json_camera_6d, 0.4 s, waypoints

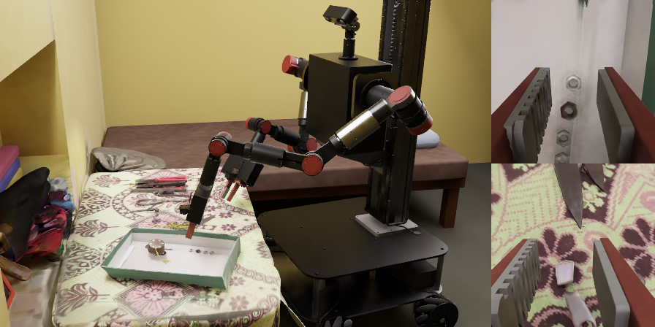R -68 118 1983, -47 87 -15, -68 -25 69, 25. L -171 213 1706, -31 89 35, 9 -34 94, 22. Camera 855, 0 -94 -34
{"right": {"position": [-0.068, 0.118, 1.983], "rotation": [-0.559, -0.428, -0.710, -0.681, -0.252, 0.688], "gripper": 0.025}, "left": {"position": [-0.171, 0.213, 1.706], "rotation": [-0.947, -0.319, -0.024, 0.090, -0.337, 0.937], "gripper": 0.022}}

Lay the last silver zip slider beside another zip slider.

{"right": {"position": [-0.097, 0.047, 2.056], "rotation": [-0.615, -0.360, -0.701, -0.658, -0.255, 0.708], "gripper": 0.055}, "left": {"position": [-0.092, 0.171, 1.695], "rotation": [-0.947, -0.320, -0.026, 0.089, -0.340, 0.936], "gripper": 0.063}}
